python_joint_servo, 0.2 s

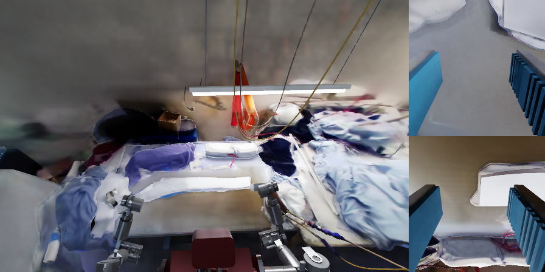R joints 140 -94 78 77 1 -99 11, 534 -361 124, 48 0 -88, -2 100 -1, 45. L joints -110 -81 105 -117 2 117 -45, 441 459 121, 33 19 -92, 53 -85 2, 45. Camera -69 24 1249, 70 -3 -71, -4 -100 0
right.servo_j([2.450, -1.636, 1.363, 1.343, 0.024, -1.727, 0.200])
right.gripper.move(0.045)
left.servo_j([-1.914, -1.406, 1.841, -2.035, 0.030, 2.043, -0.781])
left.gripper.move(0.045)

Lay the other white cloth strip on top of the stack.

right.servo_j([2.436, -1.634, 1.367, 1.394, 0.026, -1.765, 0.198])
right.gripper.move(0.046)
left.servo_j([-1.902, -1.408, 1.844, -2.083, 0.036, 2.082, -0.782])
left.gripper.move(0.046)
